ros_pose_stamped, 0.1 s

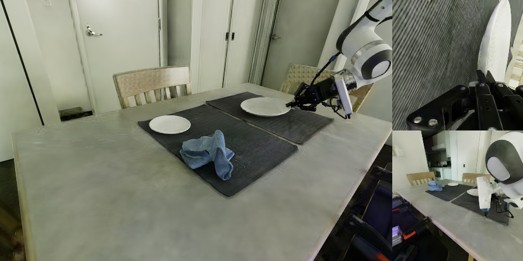R 527 -291 52, 63 53 -57, 44 36 82, 5. Camera 214 506 320, 65 -60 -47, -66 -75 6
pose: {position: {x: 0.5266, y: -0.2905, z: 0.0515}, orientation: {x: 0.377, y: 0.801, z: 0.422, w: 0.195}}
gripper: {position: 0.0051}

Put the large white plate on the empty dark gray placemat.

pose: {position: {x: 0.5374, y: -0.3015, z: 0.0382}, orientation: {x: 0.377, y: 0.794, z: 0.432, w: 0.202}}
gripper: {position: 0.0005}
